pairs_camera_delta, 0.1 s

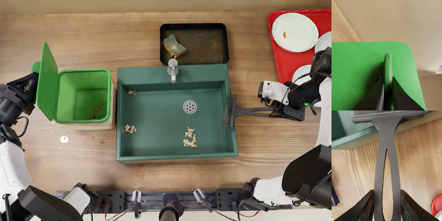R 327 1 758, -25 32 91, 27 -89 38, 31. L -354 -89 679, 45 -81 37, 19 -32 -93, 9. Camera 900, -1 -31 -95

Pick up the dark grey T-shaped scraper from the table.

R: position x=+27 y=-31 z=+17 rotation rx=+5.6 ry=-6.6 rz=+15.7 grip=-31 | L: position x=+0 y=+0 z=+0 rotation rx=+0.0 ry=+0.0 rz=-0.1 grip=-9
